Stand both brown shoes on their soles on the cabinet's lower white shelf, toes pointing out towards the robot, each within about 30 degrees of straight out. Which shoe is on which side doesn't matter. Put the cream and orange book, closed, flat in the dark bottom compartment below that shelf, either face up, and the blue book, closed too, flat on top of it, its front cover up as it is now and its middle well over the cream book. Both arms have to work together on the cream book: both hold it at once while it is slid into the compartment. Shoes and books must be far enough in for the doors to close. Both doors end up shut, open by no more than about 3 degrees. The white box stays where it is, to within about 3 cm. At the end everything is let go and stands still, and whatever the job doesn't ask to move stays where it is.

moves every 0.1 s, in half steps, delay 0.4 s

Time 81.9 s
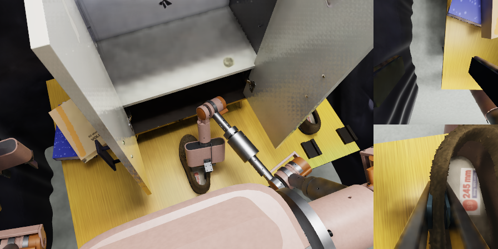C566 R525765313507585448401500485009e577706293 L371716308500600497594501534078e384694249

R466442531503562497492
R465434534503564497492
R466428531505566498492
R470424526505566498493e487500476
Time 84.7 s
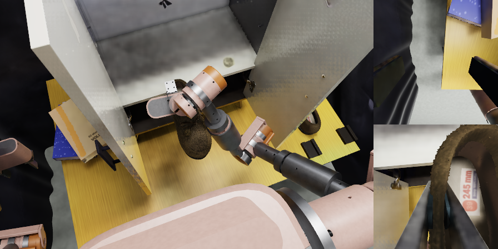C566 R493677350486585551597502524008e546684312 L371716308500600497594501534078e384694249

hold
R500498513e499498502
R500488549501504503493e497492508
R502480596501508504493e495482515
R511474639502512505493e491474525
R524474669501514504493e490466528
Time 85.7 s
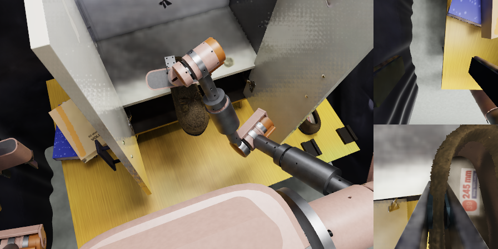C566 R494672377487584553598503519008e545677318 L371716308500600497594501534078e384694249

R556528632496500499493e494460530
R545530602496498499493e496466524
R532528573496498499493e498474518
R517518542e498484512
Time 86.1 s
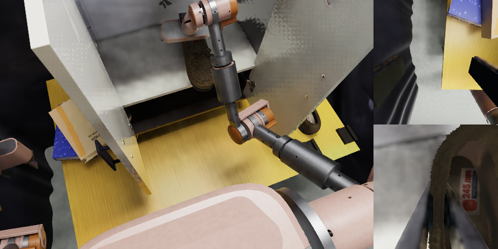C566 R506672413490584553599502516008e543670324 L371716308500600497594501534078e384694249

R507506517e499494504
R501500504
hold
hold
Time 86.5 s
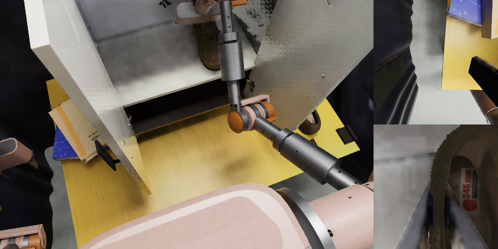C566 R513678428491585551599501517008e543664328 L371716308500600497594501534078e384694249

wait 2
R500508506501498498493
R498518512
R497516509e529514514
R498512506e536516519
R503506503503498499537
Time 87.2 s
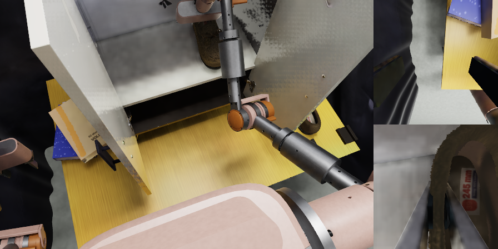C566 R513678430490585552598501518008e543664330 L371716308500600497594501534078e384694249

R502502501503498499537
R500500500500500500522
hold
hold
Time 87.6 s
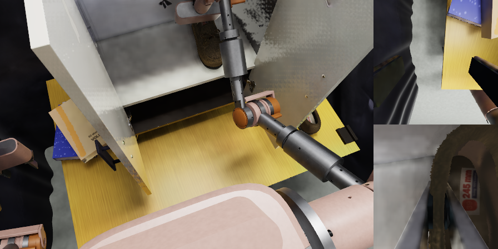C566 R512681431490585552598501518015e546665331 L371716308500600497594501534078e384694249

hold
R501488498504504499500
R501474496509506499500
R502452494516512497500e513506507
R499436491520516496500e518506510
R501428492523514495500
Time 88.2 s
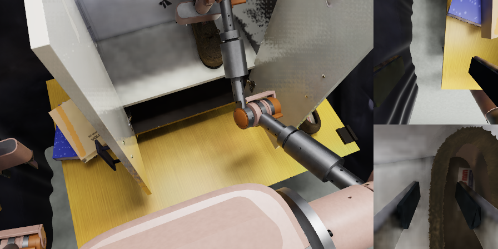C566 R513680431491584553598500517044e547666332 L371716308500600497594501534078e384694249

R501428492522514497500
R501446492516512497500
R498462493511508498500e517496519
R499482497507504498500e522498521
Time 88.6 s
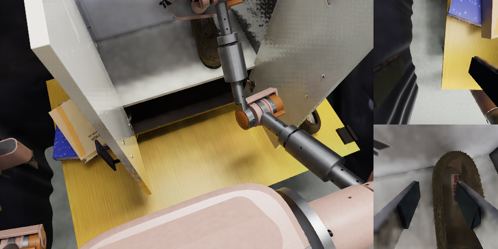C566 R513668430498577564600497507044e548666332 L371716308500600497594501534078e384694249

R504494501
hold
hold
hold
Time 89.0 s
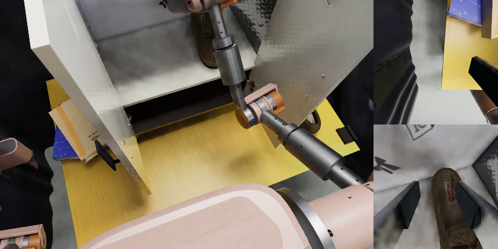C566 R512660429503571571600496500044e548666333 L371716308500600497594501534078e384694249

R503504480499506504500
R505508461500510506500
R508516429501518509500
R510524404500526513500e510542472
R513534384499530516500e518550468
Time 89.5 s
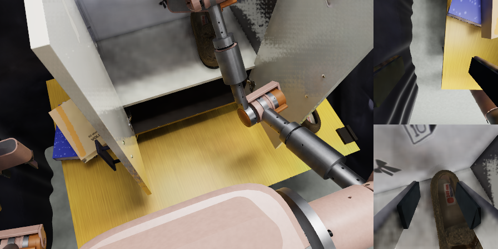C566 R513660428504570571600496498044e550667332 L371716308500600497594501534078e384694249

R518538377501530515500
R524548377502532518500
R526556378502532520500e522562444
R538568386500532519500e541562451
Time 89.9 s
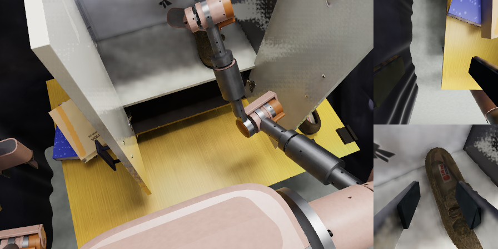C566 R516664410510571569598506480044e550675326 L371716308500600497594501534078e384694249

R550576399500532517500
R559588410500532517500
R563594418500532517500e570566438
R565596423500530517500e584560440
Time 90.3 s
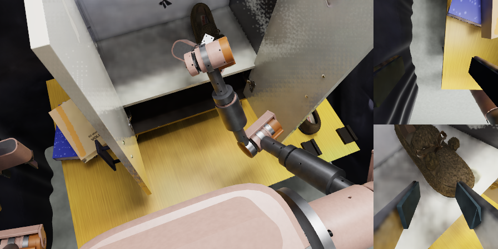C566 R520673388515572567590518460044e553685316 L371716308500600497594501534078e384694249

R564596425502526513500
R562598420501526515500
R561598415501524515500
R563596416501524515500e596536402
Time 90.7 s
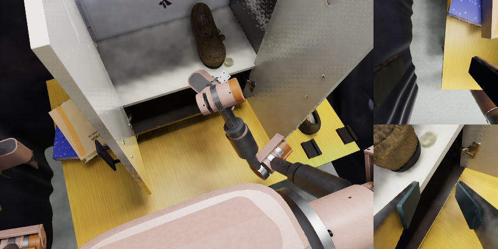C566 R532691370522574563574530439044e564698302 L371716308500600497594501534078e384694249

R566594419502524513500e601524404
R571592423502524513500
R575594425501526515500
R580592424499528515500
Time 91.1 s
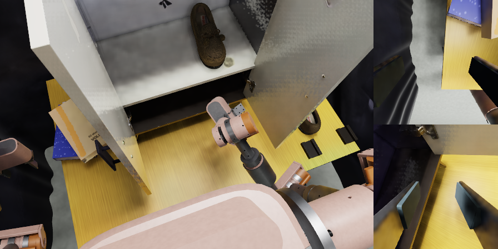C566 R546713353525576560553541426044e583709280 L371716308500600497594501534078e384694249

R583590425499528515500
R581588425499528516500
R583588421497528516500
R593582429495532521500
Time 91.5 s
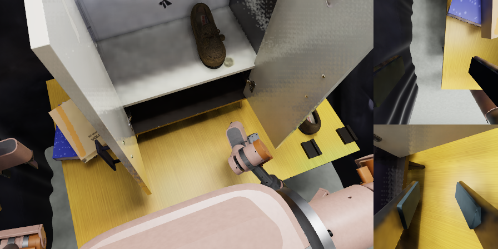C566 R561731338527578556532548418044e603710259 L371716308500600497594501534078e384694249

R602576438493534527500e592436407
R620560466491536533500e602428427
R631548484489536537500
R626528523487538536500
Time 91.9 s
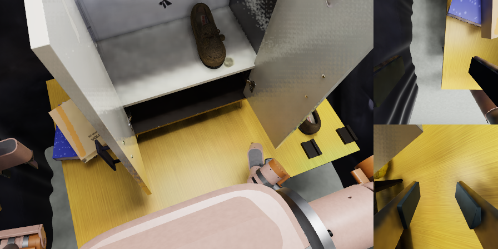C566 R574746325527582551509551414044e620704242 L371716308500600497594501534078e384694249

R616516545482538534500
R598498583477540530500
R588486605471542528500e494548614
R572476622468542519500e467566660
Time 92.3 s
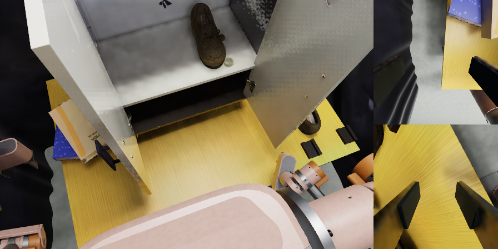C566 R599759319515592536470539413044e640692233 L371716308500600497594501534078e384694249

R565474624463544510500
R547472631460542501500
R538472634456542491500
R517472629456538480500
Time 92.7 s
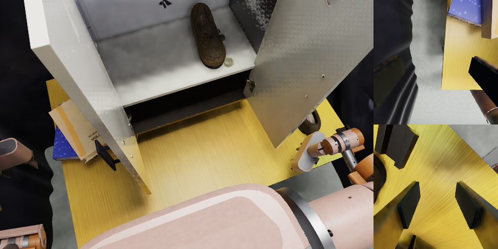C566 R617758337505599513441513421044e645694254 L371716308500600497594501534078e384694249

R504470622458536475500e405460719
R500472604465532473500e406444685
R496474590469528474500
R498480565477520481500
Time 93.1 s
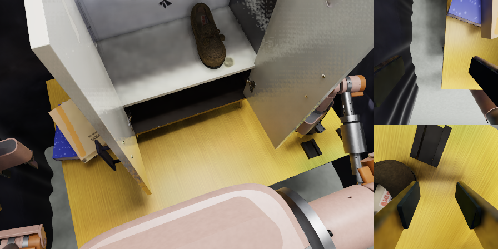C566 R626754361509597480420495441044e634697296 L371716308500600497594501534078e384694249

R500480549483514488500
R500490523491508495500
R499494510
R499498502
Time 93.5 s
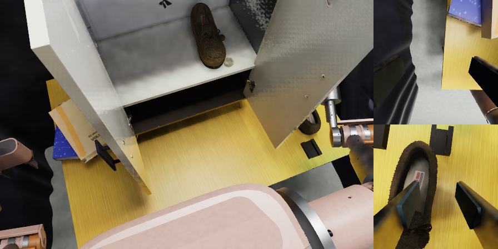C566 R625749379519588456409499458044e620687328 L371716308500600497594501534078e384694249

hold
hold
R503518486
R507536473
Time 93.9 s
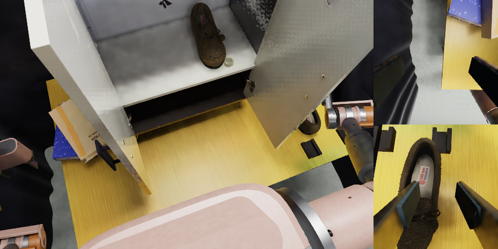C566 R626748382520585452408500461044e616681336 L371716308500600497594501534078e384694249

R511552457
R515558452
R515554458
R512546466
R509540474e491520476
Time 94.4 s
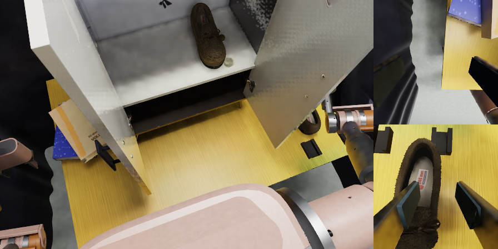C566 R628754377520585451408500462044e617684332 L371716308500600497594501534078e384694249

R507534479e488516481
R502520488500500500460
R501506496500500500460
R498502499500500500475
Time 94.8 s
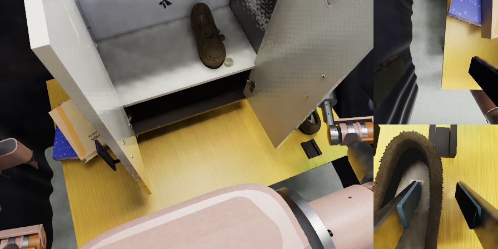C566 R630762370520585451408500462044e619689326 L371716308500600497594501534078e384694249

R498500499500500500485
R500500500500500500486
R500500500500500500486
hold
